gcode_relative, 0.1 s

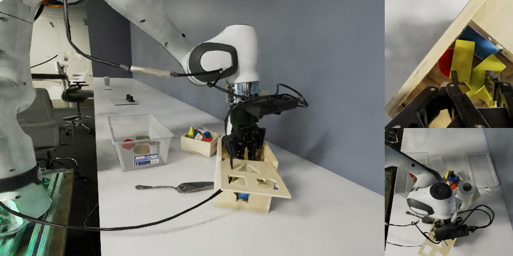R 574 -272 97, 8 -15 -99, -99 -12 -6, 39. Camera 217 -640 351, 43 85 -31, 90 -44 4

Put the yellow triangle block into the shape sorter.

G91 G1 X-0.5 Y0.9 Z6.3 A0.0 B0.0 C0.0 S38.8
